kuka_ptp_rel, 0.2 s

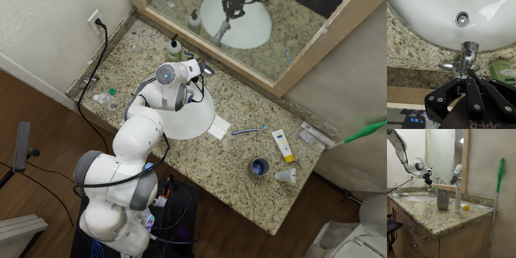R joints -18 21 4 -117 -15 164 17, 685 -163 121, 41 -15 -90, 33 94 0, 3. Camera 211 -250 1241, 19 3 -98, 14 -99 0

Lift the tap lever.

PTP_REL {A1 -0.40, A2 0.38, A3 0.46, A4 2.20, A5 0.77, A6 -1.80, A7 -0.94}
GRIP(3.1)
